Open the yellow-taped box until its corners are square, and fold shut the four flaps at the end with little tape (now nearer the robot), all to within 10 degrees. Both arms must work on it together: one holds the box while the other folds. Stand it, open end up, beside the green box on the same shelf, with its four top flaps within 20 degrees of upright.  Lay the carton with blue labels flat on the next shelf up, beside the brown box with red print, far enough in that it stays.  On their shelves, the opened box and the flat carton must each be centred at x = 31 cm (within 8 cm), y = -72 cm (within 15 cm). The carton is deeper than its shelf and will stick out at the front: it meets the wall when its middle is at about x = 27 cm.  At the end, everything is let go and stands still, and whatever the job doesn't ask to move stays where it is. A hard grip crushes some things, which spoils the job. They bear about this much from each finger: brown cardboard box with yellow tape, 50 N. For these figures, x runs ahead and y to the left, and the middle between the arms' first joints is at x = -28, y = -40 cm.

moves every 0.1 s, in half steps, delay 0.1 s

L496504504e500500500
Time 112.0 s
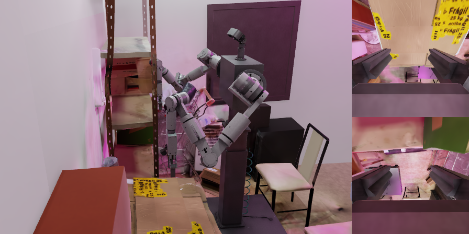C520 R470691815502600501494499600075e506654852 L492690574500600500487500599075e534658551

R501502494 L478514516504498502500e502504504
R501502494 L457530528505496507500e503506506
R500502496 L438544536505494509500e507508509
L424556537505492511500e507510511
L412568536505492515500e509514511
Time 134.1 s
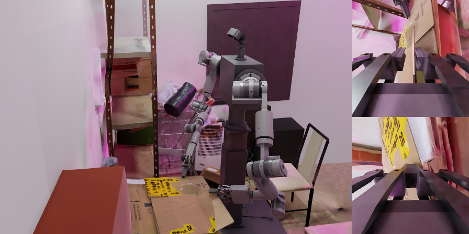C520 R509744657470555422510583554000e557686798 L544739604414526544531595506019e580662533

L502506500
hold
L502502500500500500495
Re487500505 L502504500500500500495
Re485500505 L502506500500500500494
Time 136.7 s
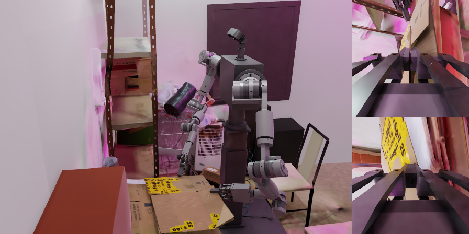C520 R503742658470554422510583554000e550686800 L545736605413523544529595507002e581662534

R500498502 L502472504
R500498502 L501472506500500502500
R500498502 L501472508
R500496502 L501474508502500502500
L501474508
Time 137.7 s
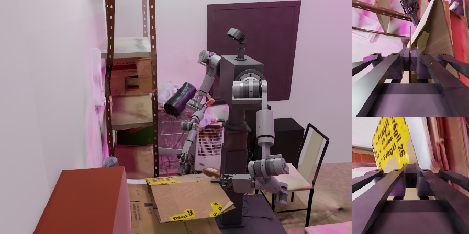C520 R503741659470555422511583554000e548686801 L546723609412520544525597506002e581659531

L501474514
R500498502 L501474512500500504500
R500498502 L499478510
R500498504 L499480514
R500498504 L498478518502500502500
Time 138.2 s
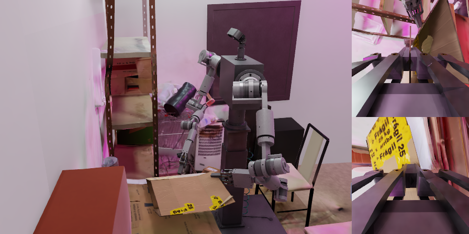C520 R503740660470554422510583554000e548686802 L546717613412518544522597505002e581659530

R500498504 L498478518
R500500504 L498478518500500502500
R498500504 L498478518
R498498504 L500478518502500502500
L499484512
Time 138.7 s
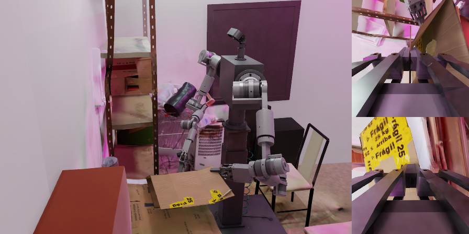C520 R503739661470555422510583554000e548686803 L546711617411516544520598504002e581659531

R500500502 L499484514502500502500
R500498504 L498482520500500504500
R500498504 L496482522
R500498504 L496480522
L498480522502500502500
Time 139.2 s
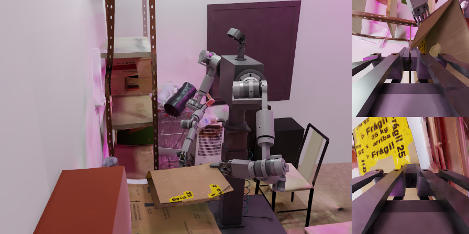C520 R503739661470554422510583554000e548686804 L545706621411515543518598503002e581660532

R500500504 L498482520
L498486516502500502500
R500500504 L496488518
R499500506 L496486522500500504500
R499500506e489498507 L496486524
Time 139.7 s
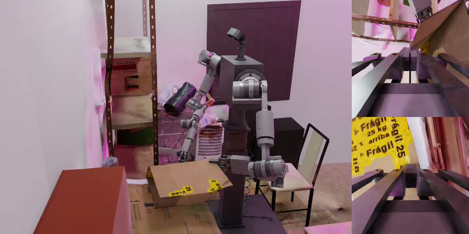C520 R503739662469554422510583554000e547686805 L544703626411512543515599503002e582662534

R499498506e489498507 L496486526
R497498506 L496486526502500502500
R498500504 L496486524
R500500504 L498488518
R500498504 L496490520502500502500
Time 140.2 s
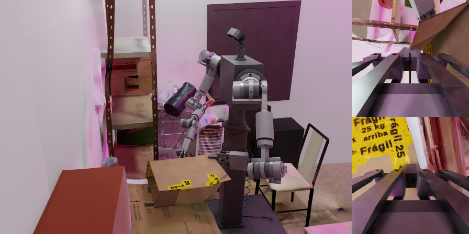C520 R502738664469555422510583554000e546686806 L543699633410511543513599503002e582665538

R499500506 L496490526
R499500506 L495490528502500502500
R499500506 L496490526500500504500
R499500506 L496490526
R499498506 L496490526
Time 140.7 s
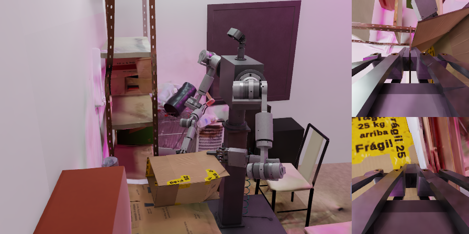C520 R502738665469554422510583554000e546686808 L542697639410508543510599502002e582668542

R500498504 L495492528502500502500
R500500504 L493494527
L493494527502500502500
R500500502 L496494526
R500500504 L496494522502500502500
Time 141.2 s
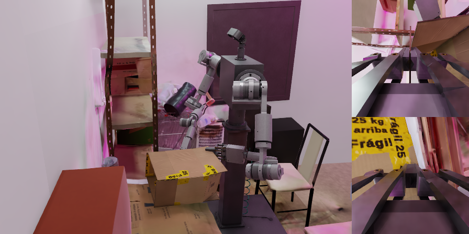C520 R501738666469554422510583554000e546686809 L541694646410506543508600502002e582671547

L496496520
R500500502 L497498514
L497498512
R500500502 L497498514500500502500
L496498516
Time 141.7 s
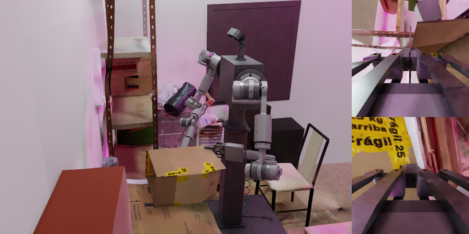C520 R501738667469554422510583554000e546686810 L540694651410505543506600502002e582673550

L497498514
R500500502 L497500512
L497500512
L497500512502500502500
R500498502 L497500510
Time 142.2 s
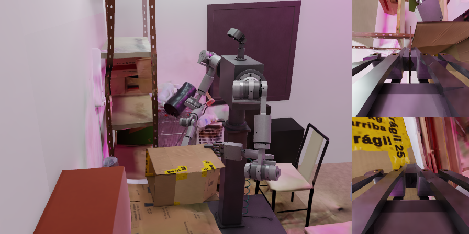C520 R501738667469555422510583554000e545686810 L539694654410504543505600501002e582675553

L497498508
L497498506
L499500506
R500500502 L499500506
L497500506
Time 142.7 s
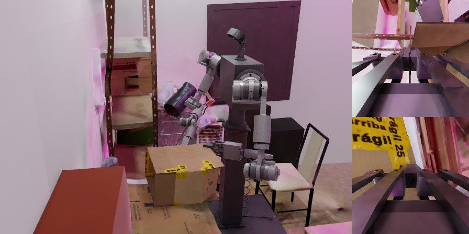C520 R501738668469555422510583554000e545686810 L539694656410503543504600501002e582676555

L498500504
L498500504
L499500506
L499500506
L498500504
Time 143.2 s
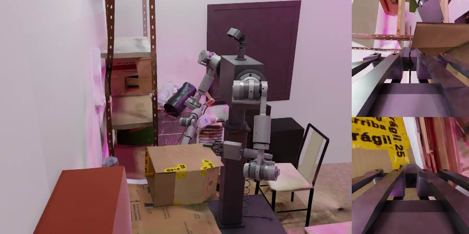C520 R501738668469555422510583554000e545686810 L539694657410503543504600501002e582676556

L498500504
L498500504
L499500506
L499500506
L498500504
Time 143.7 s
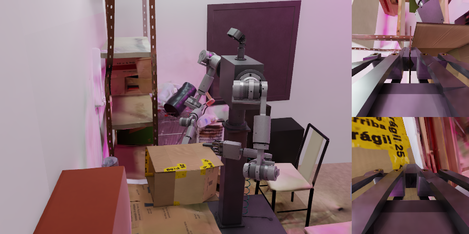C520 R501738668469555422510583554000e545686811 L538693659410503543504600501002e582677557

hold
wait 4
R501494512 L502500498
R502488520 L504500496500504500500
R504486522 L505500494
R502488524 L507500495500504500500
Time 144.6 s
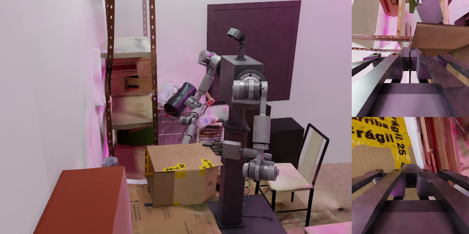C520 R502735670470554422510583554000e546686813 L538693659410503544504600502002e581676556

R502488524 L507500495500504500500
R502488524 L507500491500508500500
R504488524 L511500489498510500500
R504488524 L511500487498510500500
R502486524 L511500487500510502500
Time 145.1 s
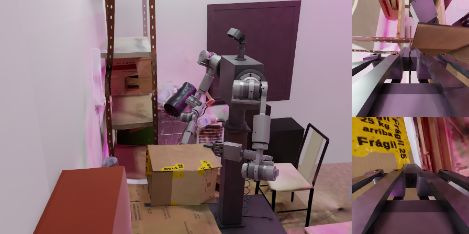C520 R503732676470554422510583554000e547686819 L540694656413504550505600501002e579673551

R502488522 L511500487500510502500
R502486520498500500507 L512500483498514500500
R502484520496500502507 L514500479498516500500
R502484520496500502507 L514500477498516500500
R504482518498498502505 L514500477498516502500
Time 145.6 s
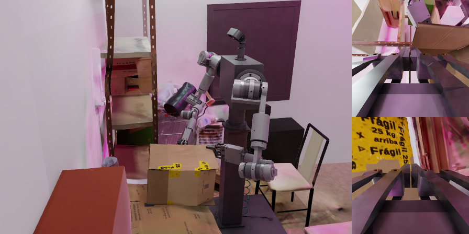C520 R504728682470553421509584553002e548685825 L543694652420504560505600499002e573667541

R503486512 L512500483498512502500
R501484508494500501507 L510500481498512500500
R503480508492498503507 L510498477498516500500
R505480511492496503506 L510498475498516502500
R505480509492498503500 L512500475498516502500
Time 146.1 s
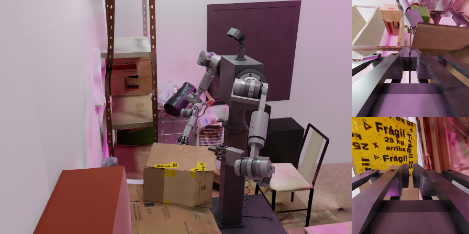C520 R505722685470548418507587549007e547684831 L546694646429505570505600497002e566658532

R501484506494498503500 L510500481498512502500
R503484506494498503508 L508500481498512502500
R503480508492498503508 L508500477498516500500
R503476508490496503506 L507498473498516500500e483450466
R503478508492496503500 L507498473498516502500e487452469
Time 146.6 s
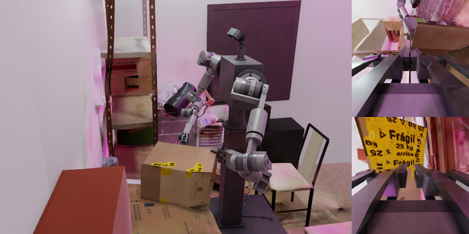C520 R506717687471541414503591542015e546682837 L549695640439507579505600495002e560648525

R501484506494498503500e501496514 L510500479498514502500
R503484506494498503508 L506500478500512502500
R505478507492498501509 L504500474500514500500
R503478508492498503506 L504498474498516500500
R503478508492498503500 L504498474498516502500
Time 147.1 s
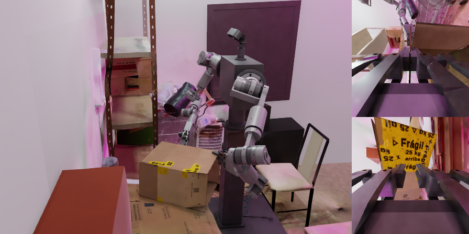C520 R507712688472533410499594535022e545680842 L550694634451507587504600494002e556637519

R503482506492498501500 L504500478498514502500
R503482506492498503508 L502500478498514500500
R503480506492498503508 L500498474498514500500
R503480506492496503506 L500498474500514502500
R503478508492496503500 L502498474500516502500
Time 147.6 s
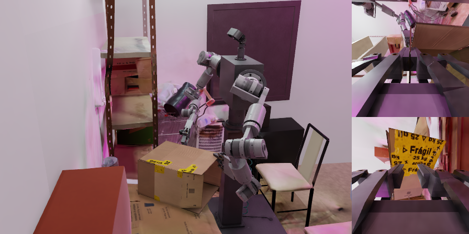C520 R509706690473525407496596527029e543678847 L551694627463508592503600492002e552627515

R503482506494498503500 L502498478498514500500
R503482506494498503508 L498500476498514500500
R503478506492498503508 L499500474498516502500
R503478508492498503506 L499498474498516502500
R505478509492498503500 L499498474500516502500
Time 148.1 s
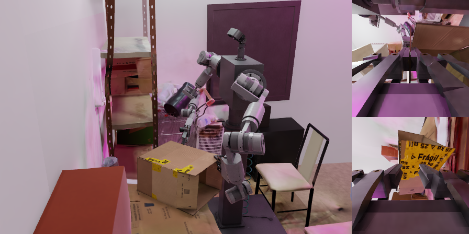C520 R510701692475517405492598520035e539676850 L551694621476509597502600491002e549619513

R503482506492498503500 L498498478500512502500
R503482506492496503509 L496498478498512500500
R503480506492496503508 L496498476498516500500
R503478506492498503506 L495498473500516502500
R503478506492498503500 L495498473500516502500
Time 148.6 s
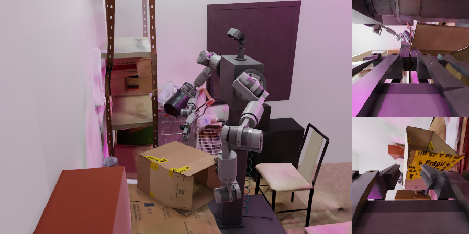C520 R511695693477509403489599512043e536673853 L550694614490511599501599489002e547613512

R503482506494498503500 L496498478498514502500
R502492504 L494498479498512502500
L492498477500514500500
L494498479500514500500
L494498481500512502500
